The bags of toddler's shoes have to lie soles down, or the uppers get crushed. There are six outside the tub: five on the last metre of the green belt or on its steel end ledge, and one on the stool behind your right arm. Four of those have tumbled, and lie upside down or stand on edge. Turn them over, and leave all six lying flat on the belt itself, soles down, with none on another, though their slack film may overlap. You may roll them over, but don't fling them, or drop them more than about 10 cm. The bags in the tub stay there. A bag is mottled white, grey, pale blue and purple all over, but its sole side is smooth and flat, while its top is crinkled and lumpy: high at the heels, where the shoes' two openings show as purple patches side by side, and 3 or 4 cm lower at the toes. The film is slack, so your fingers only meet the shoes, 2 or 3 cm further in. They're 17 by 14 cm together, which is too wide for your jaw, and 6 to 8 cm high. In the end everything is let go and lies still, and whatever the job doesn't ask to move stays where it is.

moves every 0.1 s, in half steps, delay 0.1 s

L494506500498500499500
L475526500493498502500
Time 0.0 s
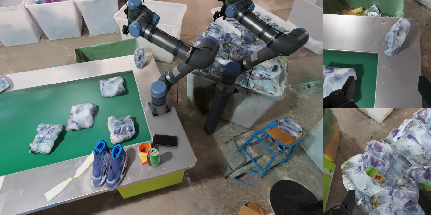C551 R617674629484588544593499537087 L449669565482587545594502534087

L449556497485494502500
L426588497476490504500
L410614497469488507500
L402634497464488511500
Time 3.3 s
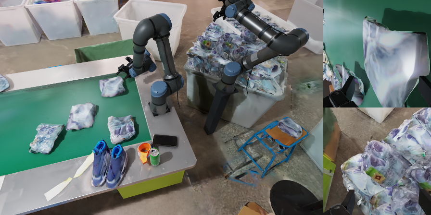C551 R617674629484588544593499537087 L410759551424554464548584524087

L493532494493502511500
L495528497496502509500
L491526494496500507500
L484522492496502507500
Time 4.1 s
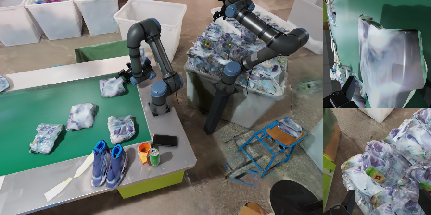C551 R617674629484588544593499537087 L405768548418543463539590518087

L478504488
L471506486
L474504489
L474504489
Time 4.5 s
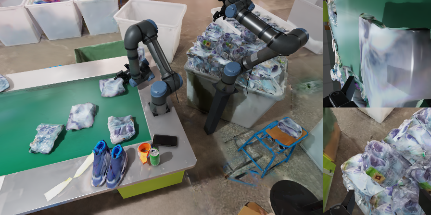C551 R617674629484588544593499537087 L401769546418543462539590518087

L472504489
L469506486
L474504489
L486502492500500500460
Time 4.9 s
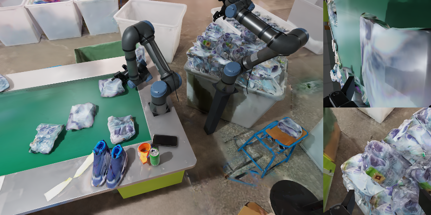C551 R617674629484588544593499537087 L396769544418543462539590518087

L494500498500500500460
L500498500500500500460
L500496500498500499460
L500488500500500500460
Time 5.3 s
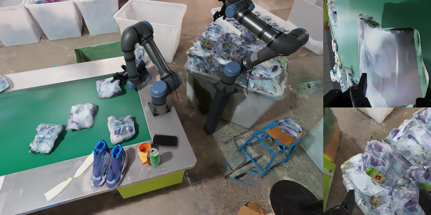C551 R617674629484588544593499537087 L395769543418543462539590518051

L500484500500500500460
L500476500500500500460
L500474500500500500460
L463456499500500500460
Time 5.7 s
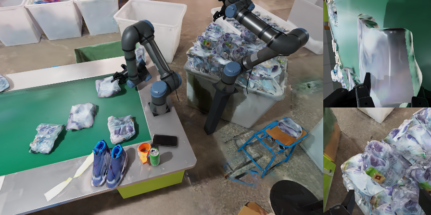C551 R617674629484588544593499537087 L395766543418543462539590518045

L428444498501502498490
L400434497503504497490
L402434497503504495490
L400434497503504495490
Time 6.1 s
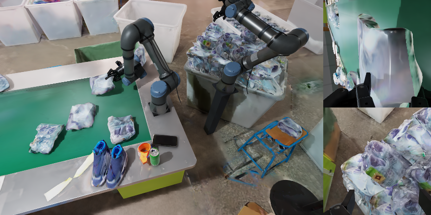C551 R617674629484588544593499537087 L383757543418544464541590518044

L400432497501504496490
L400432495501504496490
L402432495501504496490
L400432497503504495490
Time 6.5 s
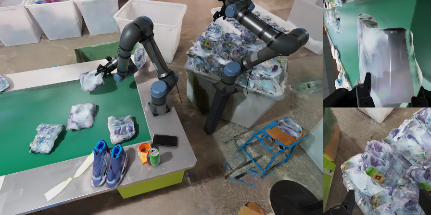C551 R617674629484588544593499537087 L365746542419547466544588518044

L402434497503504497490
L400432497503504497490
L402434495501504496490
L435454497
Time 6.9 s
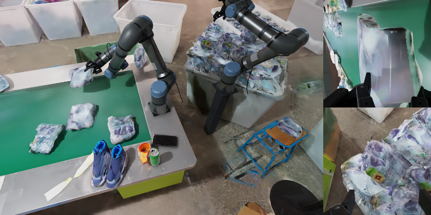C551 R617674629484588544593499537087 L348734541419550469547586518044

L471478499
hold
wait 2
L500498500538478514490
L500498500573454527490
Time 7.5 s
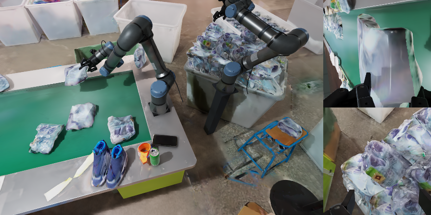C551 R617674629484588544593499537087 L342730541420551470547586520044

L500500500602436539490
L500500500600436538490
L500500500600436538490
L500502500600436536490
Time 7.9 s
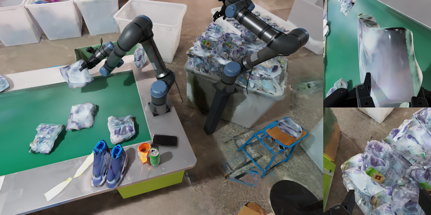C551 R617674629484588544593499537087 L342730541419551470512564576044

L500502500600436536490
L500500500600436536490
L500500500600436538490
L500500500600436538490
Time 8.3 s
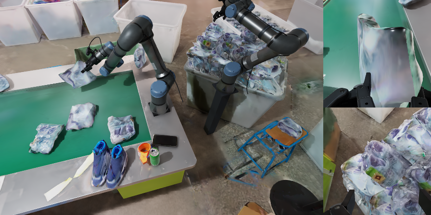C551 R617674629484588544593499537087 L342730541420551470467505594044

L500500500600436538490
L502504501600438536490
L502504501600438536490
L500502500602436537490
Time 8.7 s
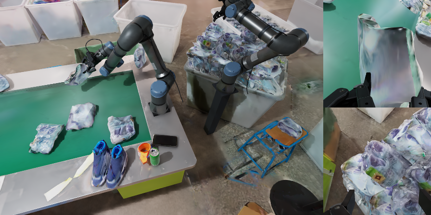C551 R617674629484588544593499537087 L341729541420551470442443558044

L501500498602436539490
L501500498600436538490
L502512499564460525490
L502528501529482509490
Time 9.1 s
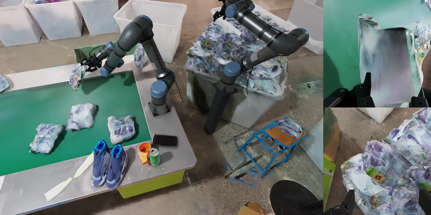C551 R617674629484588544593499537087 L341729541419551470450414489044

L503538503
L503540503
L506538502
L506538502
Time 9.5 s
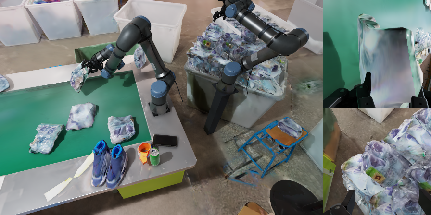C551 R617674629484588544593499537087 L342734541419551470453414482043

L506538502
L504528501
L504528501
L504530501
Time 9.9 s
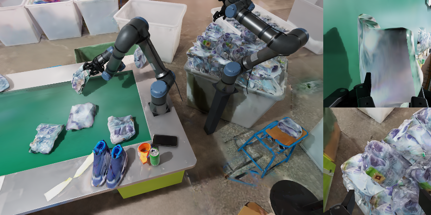C551 R617674629484588544593499537087 L343739541419551470453414482043

L504538501
L506538502
L506538502
L506540502
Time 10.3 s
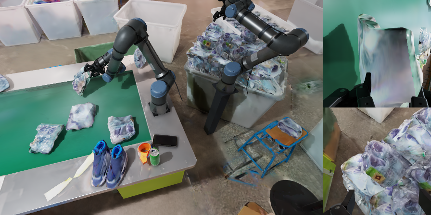C551 R617674629484588544593499537087 L343745542419551470453414482043

L504540501
L504528501
L504516501498500499540
L506506502498500499540
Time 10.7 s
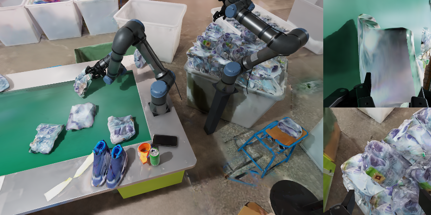C551 R617674629484588544593499537087 L344750542419551470453414482043

L506506502498500499540
L506506502501500498537
L510516503504500491524
L515528506506500483512
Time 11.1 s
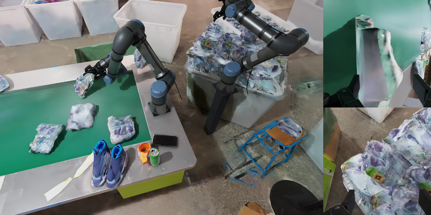C551 R617674629484588544593499537087 L344750542420551470452414482081

L519532507507500479500
L515528506507500481500
L517524505506500483500
L521522506506500485500
